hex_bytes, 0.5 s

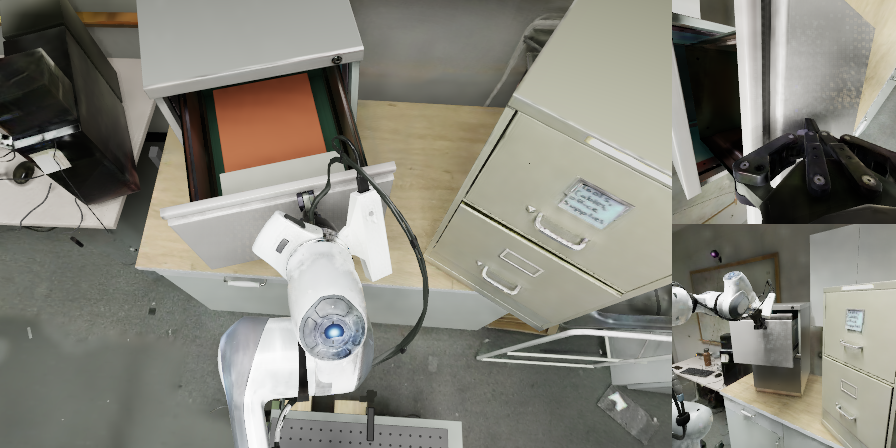R -54 721 304, -13 72 68, 17 70 -70, 0. Camera 1299, -1 93 37, 100 1 0

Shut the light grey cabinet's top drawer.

7FF57CA85800800800FFE
